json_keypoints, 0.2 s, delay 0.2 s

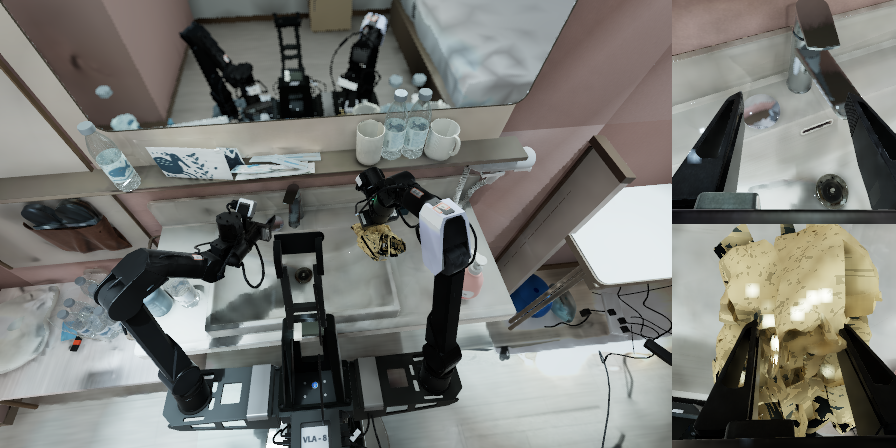R 366 -199 227, 25 5 -97, 24 -97 1, 42. L 392 127 271, 88 -32 -35, -34 -94 0, 60. Camera -195 -47 1055, 57 -4 -82, -7 -100 0
{"right": {"points": [336.2, -205.2, 343.0, 358.3, -168.8, 226.7, 372.9, -228.7, 227.1]}, "left": {"points": [286.0, 164.9, 313.2, 378.1, 89.1, 271.2, 405.3, 164.0, 271.4]}}

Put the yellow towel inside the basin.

{"right": {"points": [323.6, -103.8, 299.8, 343.1, -80.3, 183.3, 353.3, -97.5, 183.2]}, "left": {"points": [286.0, 164.9, 313.1, 378.1, 89.2, 271.1, 405.3, 164.0, 271.2]}}
